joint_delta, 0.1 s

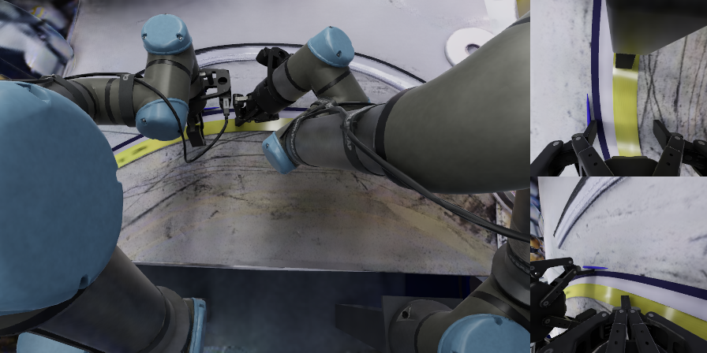R joints -50 -124 -116 -6 122 41, 469 92 17, -5 61 -79, 7 -78 -62, 0. L joints -89 -106 -126 -40 91 82, 452 186 5, -4 -1 -100, -99 -16 4, 87. Camera 75 -4 752, 32 4 -95, 4 -100 -2

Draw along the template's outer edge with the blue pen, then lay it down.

L503493510497500502501
